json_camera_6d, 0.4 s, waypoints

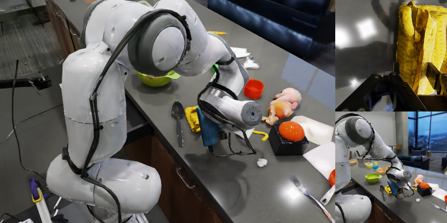R 184 48 1036, -14 12 98, -17 -98 10, 44. Camera 786, 0 -72 -69
{"arm": {"position": [0.184, 0.048, 1.036], "rotation": [-0.974, 0.158, -0.161, -0.174, -0.980, 0.095], "gripper": 0.044}}

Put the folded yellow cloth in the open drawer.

{"arm": {"position": [0.178, -0.023, 0.993], "rotation": [-0.974, 0.158, -0.165, -0.176, -0.979, 0.106], "gripper": 0.005}}
